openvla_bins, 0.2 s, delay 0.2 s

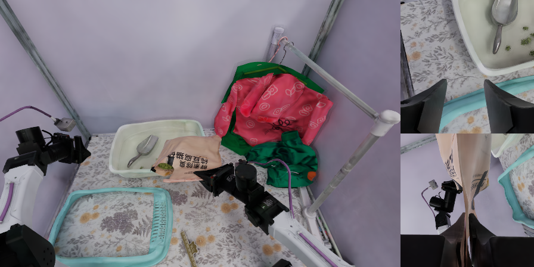R -5 137 666, -68 -30 67, 4 90 44, 5. L -466 72 774, 18 -22 96, 98 14 -15, 48. Camera 873, -1 -67 -74

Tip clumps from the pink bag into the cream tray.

143 138 122 126 132 134 0 128 128 128 128 128 128 144
